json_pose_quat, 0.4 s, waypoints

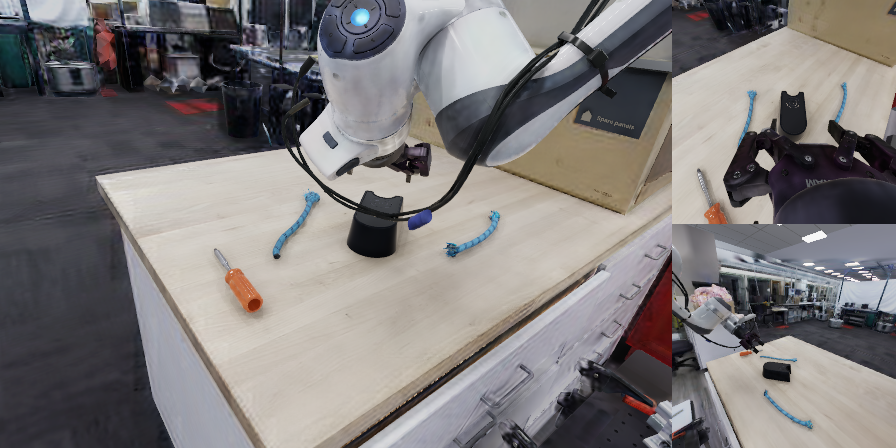R 540 124 164, 48 -60 -64, -77 -64 3, 89. Camera 103 558 390, 69 -56 -47, -59 -80 9
{"arm": {"position": [0.540, 0.124, 0.164], "rotation": [0.192, 0.822, -0.377, 0.381], "gripper": 0.089}}

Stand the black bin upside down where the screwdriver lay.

{"done": true}
